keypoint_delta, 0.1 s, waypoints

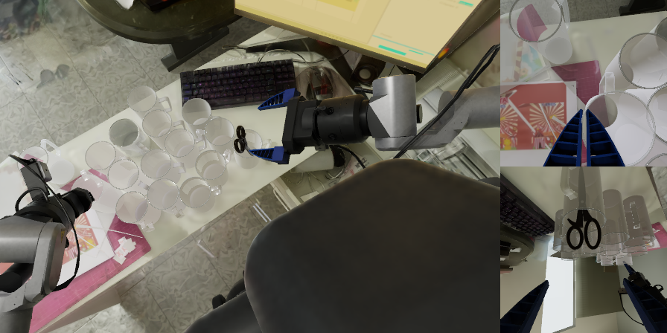R 18 647 258, -77 62 15, -19 0 -98, 101. L -429 749 119, -23 88 41, 87 0 49, 4. Camera 889, 0 97 25, 100 0 0

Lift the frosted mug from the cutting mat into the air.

R500500500502500505499501496 L498496502498500498505500503
